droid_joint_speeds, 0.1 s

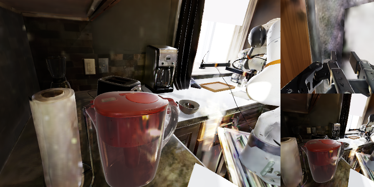R joints -87 39 -22 -93 19 129 22, 670 -177 6, 0 0 -100, 74 67 0, 30. Camera -597 331 395, 87 32 -37, 37 -93 4

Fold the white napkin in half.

[0.00, 0.00, 0.00, 0.00, 0.00, 0.00, 0.00, 0.65]
